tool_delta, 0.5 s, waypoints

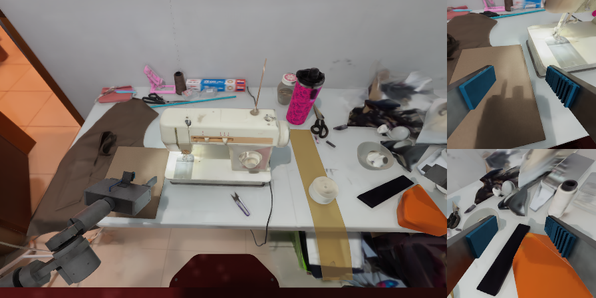R 664 580 321, 38 62 69, 80 16 -58, 66. L -267 623 337, 17 61 77, 98 -1 -21, 69. Base. Camera 732, 0 81 59, 100 0 0

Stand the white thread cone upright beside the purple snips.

R547593547484493492500 L500500500500500500501 B500500500
